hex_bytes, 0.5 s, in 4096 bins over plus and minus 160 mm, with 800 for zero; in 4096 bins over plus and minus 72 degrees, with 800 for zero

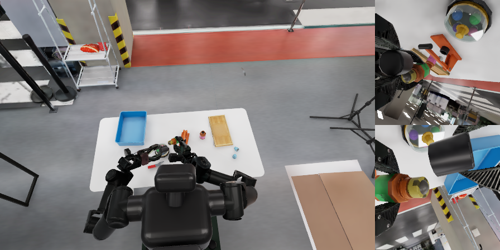R -77 1255 684, -46 38 80, 25 -81 53, 44. L -158 1225 597, 76 37 54, 2 -83 55, 42. Camera 1405, 0 84 54, 100 -1 0

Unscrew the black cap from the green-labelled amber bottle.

7BE90158FA2A958C84FFF88755D81C9646E9DC8FFF
